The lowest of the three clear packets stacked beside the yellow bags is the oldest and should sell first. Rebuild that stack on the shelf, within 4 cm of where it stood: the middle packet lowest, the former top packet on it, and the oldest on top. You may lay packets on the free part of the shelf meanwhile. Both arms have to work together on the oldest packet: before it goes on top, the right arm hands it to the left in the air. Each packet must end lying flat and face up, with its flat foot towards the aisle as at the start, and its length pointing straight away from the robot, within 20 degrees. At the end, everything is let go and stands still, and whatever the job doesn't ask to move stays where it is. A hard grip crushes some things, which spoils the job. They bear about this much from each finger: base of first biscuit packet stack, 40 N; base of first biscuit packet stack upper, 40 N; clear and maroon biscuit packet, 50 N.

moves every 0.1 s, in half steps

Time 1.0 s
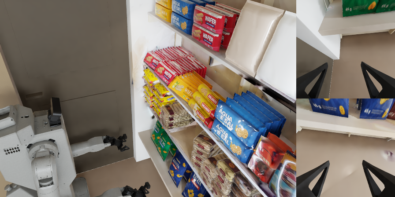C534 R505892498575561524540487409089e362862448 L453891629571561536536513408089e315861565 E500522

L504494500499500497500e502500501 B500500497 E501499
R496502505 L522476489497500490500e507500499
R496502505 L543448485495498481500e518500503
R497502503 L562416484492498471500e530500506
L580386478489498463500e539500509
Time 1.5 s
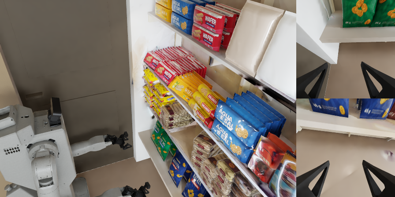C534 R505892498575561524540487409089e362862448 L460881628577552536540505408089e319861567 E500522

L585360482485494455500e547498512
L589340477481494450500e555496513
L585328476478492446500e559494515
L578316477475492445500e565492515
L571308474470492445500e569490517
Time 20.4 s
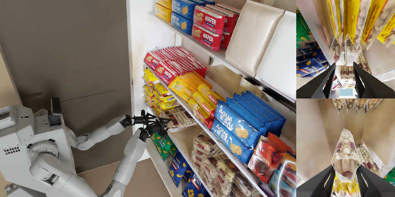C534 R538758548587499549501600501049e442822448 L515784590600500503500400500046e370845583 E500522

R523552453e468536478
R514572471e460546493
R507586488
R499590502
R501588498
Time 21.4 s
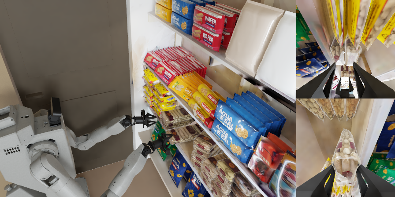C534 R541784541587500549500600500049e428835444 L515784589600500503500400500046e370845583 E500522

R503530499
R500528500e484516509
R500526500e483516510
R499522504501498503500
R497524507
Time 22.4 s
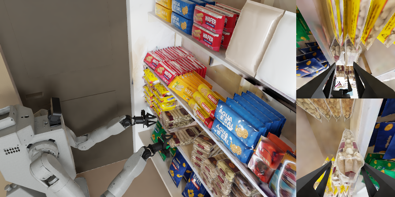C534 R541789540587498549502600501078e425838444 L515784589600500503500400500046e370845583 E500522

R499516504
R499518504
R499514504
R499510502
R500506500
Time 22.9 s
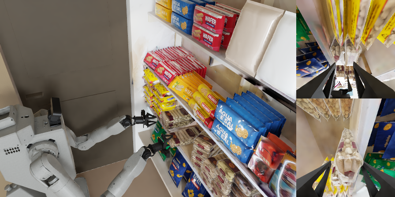C534 R541790541587499549500600501080e425838444 L515784589600500503500400500046e370845583 E500522

R500504500
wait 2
R480502492
R459500484
R438500482
R435502480
R445468493499500504494
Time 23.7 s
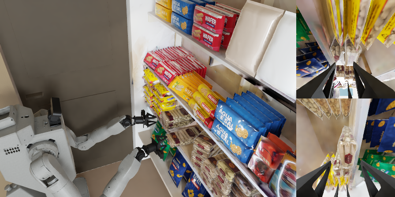C534 R530790539586502550498600500079e421840440 L515784589600500503500400500046e370845583 E500522

R459438505495500507494
R465412533497502503488
R464400559497502501488
R465428572499500504488
R471446574499498502488
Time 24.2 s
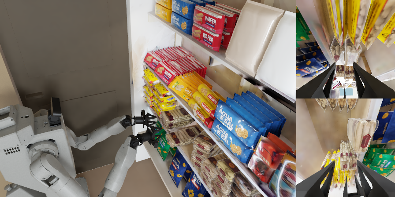C534 R521775549587509549492600496057e429835447 L515784589600500503500400500046e370845583 E500522

R479458563499500502488e541466538
R482468557498500506488e543460528
R488466541499500504488
R495464530500502500488
R493478529499502502488
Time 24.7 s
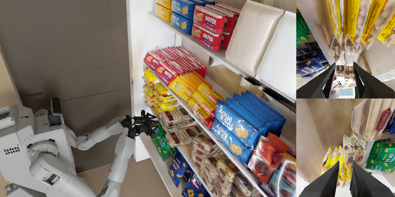C534 R517768560586513549489599494032e437828454 L515784589600500503500400500046e370845583 E500522

R491488529499500502488e526472504
R494486519499500502488e527468496
R502482507497502501488
R506480502500504500490
R498488510500500500492
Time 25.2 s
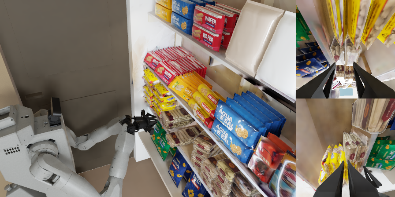C534 R515766565586515549486599493008e441823456 L515784589600500503500400500046e370845583 E500522

R497492514499500502494e518478498
R496494516499500504496e522472498
R499488508
R509486495
R506496496
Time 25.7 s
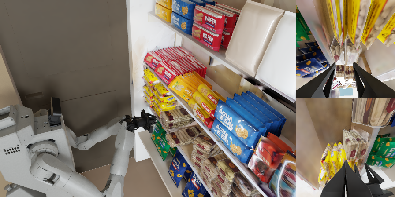C534 R513765568585517550485598492000e444820457 L515784589600500503500400500046e370845583 E500522

R503498497501502498504
hold
hold
hold
hold
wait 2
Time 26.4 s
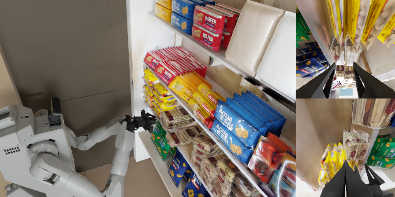C534 R514765568585517549485599492000e444819457 L515784589600500503500400500046e370845583 E500522

R513494516497498503490 L500498500500500500540
R523490533495494507500 L500500500500500500540
R540484546495492507500 L500500500500500500530
R545478554497492507500e531452540 L500500500500500500510
R555488550496494509500e530450538
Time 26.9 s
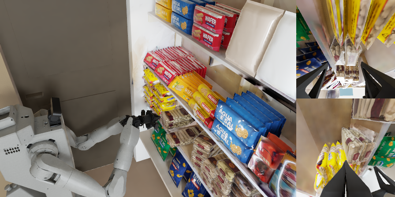C534 R522765576582524552479597488000e448814463 L515784589600500503500400500089e370845583 E500522

R563486542495494507500
R541488523
R536498529497494503500
R545500539496492505500
R538502528498496506500
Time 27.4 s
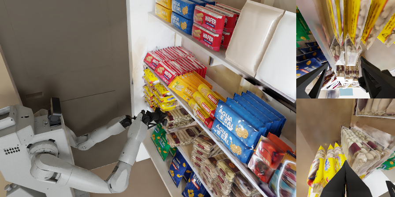C534 R535765583579530554476595483000e451806471 L515784589600500503500400500089e371845583 E500522

R534492528498496506500
R543492539498492506500
R551494535495492507500e501472558 L520486499
R538490530497492507500e498476555 L538474498500502500500
R515522523498496506500 L549464496
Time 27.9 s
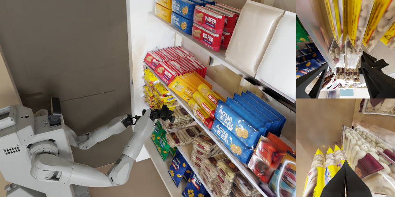C534 R546764588575534557472594480000e452801480 L519783591600501503501400499089e373843584 E500522

R498550516 L549456491499504497500
R494564509 L530472490
R497570503 L513490494
R483570493495498507500e475544497
R470570484494498510500e474550490 L500504496
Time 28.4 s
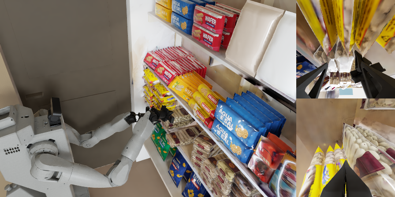C534 R544768589575531558476595481000e450805480 L523777590600499502499400499089e379839584 E500522

R462570483493500512500 L500504496
R460536486 L501504496
R459534484495498507500
R462534483495498507500
R462536481495500507500
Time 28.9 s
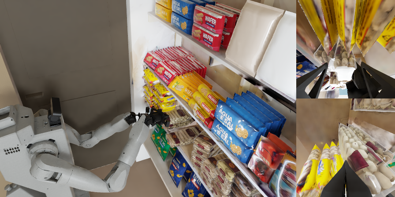C534 R536770585575531558475595481000e447812476 L523777590600499502500400500089e379839584 E500522

R461536480495500507500
R475508488495498507500
R487478495494498509500
R487462495495498507500
R482452491e522468483
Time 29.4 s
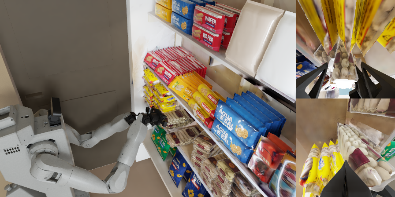C534 R531768582574536557471593478000e448812473 L524777590600500502500400500089e379839584 E500522

R464466473505506493500e510494459
R452482453507514488500
R458502460506512490500
R455520472505508493500
R455514472505510493500e498508450
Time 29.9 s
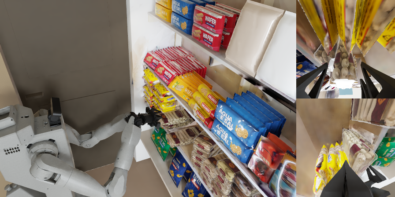C534 R522765574582527551477596486000e448814464 L524777590600500502500400500089e379839584 E500522

R451504476505508493500e504498448
R467500474502506494500
R482488474503506493500
R480498486502506494500
R480506490504506495500
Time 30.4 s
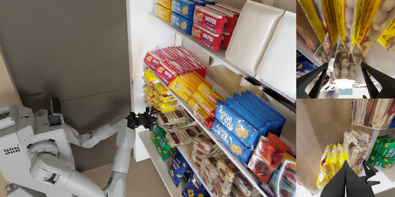C534 R515764568586520547482598491000e448814456 L524777590600500502500400500089e379839584 E500522

R480508496504504495500
R483506495501504496500e500500485
R483504493501504496500e501496486
R487498490502504494500
R488492491504504495500
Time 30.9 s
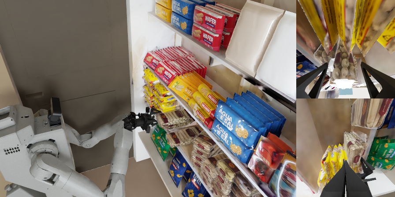C534 R511765567589516544485599493000e447815454 L524777590600500502500400500089e379839584 E500522

R491500496
R494502500
R498502499
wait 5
R499502502500500500504 L500500500500500500494
L500500500500500500494
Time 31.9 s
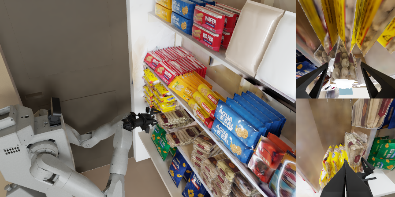C534 R510765566589515543486599494000e447816454 L524777590600500502500400500085e379839584 E500522

L500500500500500500488
L500500500500500500488
L500500500500500500488
L500500500500500500488
L500500500500500500488
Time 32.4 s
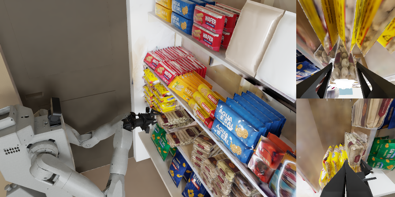C534 R510765566589515543486599494000e447816454 L524777590600500502500400500061e379839584 E500522

L499500502500500500488
L500500500500500500488
L500500500500500500488
L500500500499500502488
L499500502499500502494
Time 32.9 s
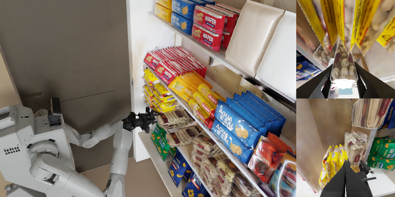C534 R510765566589515543486599494000e447816454 L524777590600499502499400500050e380839584 E500522

L500500500500500500494
L503484482500498500494
L504466467500498500504
L507446455
L508430454
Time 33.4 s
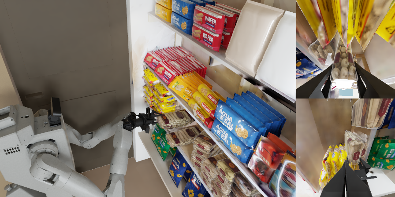C534 R510765567589515543486599494000e446816454 L525775584600504502504400500050e383837582 E500522

L507416462501498496500
Re492512510 L503402477501498492500
Re491514512 L499392491501498492500
R497504503 L497390503501498492500e539454531
L496416505501498492500e525464536
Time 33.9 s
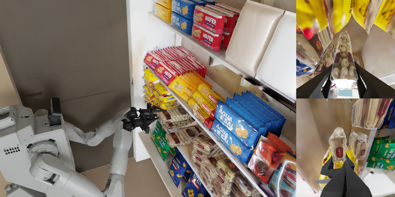C534 R510765566589515543486599494000e445818455 L526758578600504503504400501050e392829581 E500522

R504508500 L495416502502498490500
R511518500499498502500 L496420509502496494500
R512528503497496503500 L497408507
R511520500 L495414507501498492500e526458532
R512522498499498502500e485520500 L493414506502498490500e523456535
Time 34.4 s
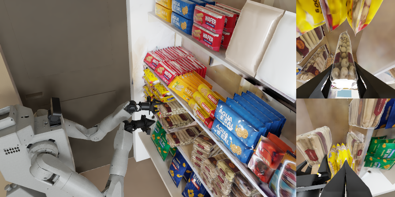C534 R512769567588517545485599492000e444819454 L526744578600503504503400502050e398821585 E500522

R513524501499496502500e482522502 L496428505503498493500
R514536501 L496434509
R509534504499496504500 L496434509502498494500
R506520502 L495444507502498494500e514466529
R506516502 L498452506500498494500e508468533
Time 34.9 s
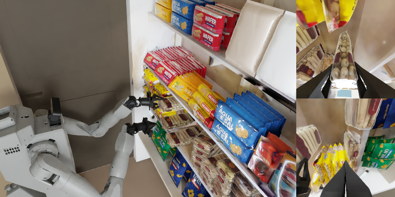C534 R514775567586519547483598491000e442822454 L526734578600503504503400501050e402814589 E500522

R509510499 L496458511502498494500
R506512500499498502500 L497462514502496494500
R504512500 L496462511502496494500
R507510498 L497462507500498494500e504476527
R507510498500498500500 L495462507500498494500e502472533
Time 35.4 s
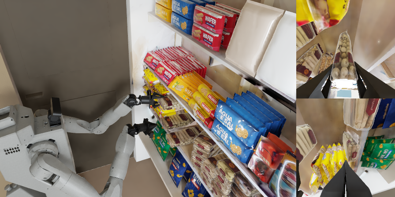C534 R515777568586520548483598491000e441823453 L526730577600504504504400501050e403810593 E500522

R506512500e501498492 L494462515502496494500
R505508498e502498494 L494468515502496494500
R504502495 L496476509502498494500
R503496497 L497480507502498494500
R503496499 L497482507502498494500
R503496497 L495480507502498494500
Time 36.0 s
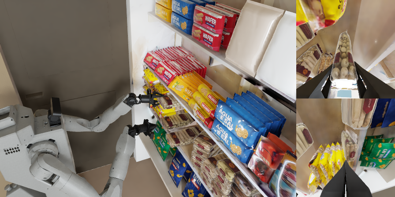C534 R515779568585520549482598490000e441823453 L526728578600504504504400501050e403808596 E500522

R503496497 L495480507502498494500
L496484505
L497488503
L497494501
hold
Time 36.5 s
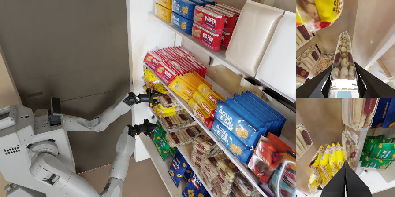C534 R516779568585520549482598491000e441823453 L526726579600502505502400500050e403807596 E500522

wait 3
R520498514499502504500
R537498532495502507500
R551492546496502509500
R553484551498502506500
R537492543
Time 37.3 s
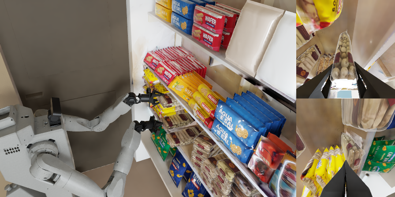C534 R527778574586526545477597489000e445818462 L526726579600501505501400500050e403807596 E500522

R540496541498502506500
R545496548497502507500
R543494538498502506500
R537486543499500504500
R544490547498500506500
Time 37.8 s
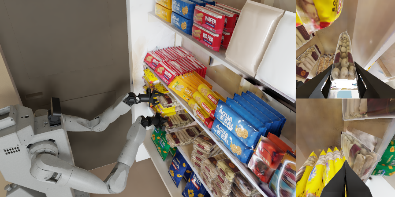C534 R538779583585531543472595486000e447812474 L526726579600501505501400500050e403807596 E500522

R541496538498502506500
R531488536498502506500
R531490536498502506500
R523516524
R503540514
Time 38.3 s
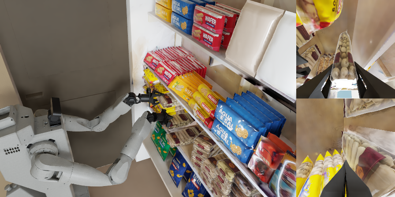C534 R546778590585534540469594486000e449806484 L526726579600501505501400500050e403807596 E500522

R493562508
R495574502
R487548495
R475536488497500507500
R465538484496500509500
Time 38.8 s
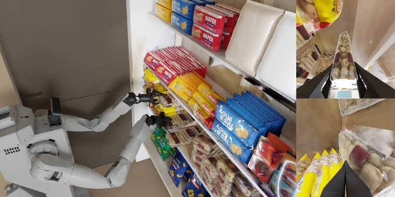C534 R543783590586531541472595487000e446810482 L526726579600501505501400500050e403807596 E500522

R465538484497500507500
R465538484497498507500
R466540482496498509500
R466540482496500509500
R465540484494500509500
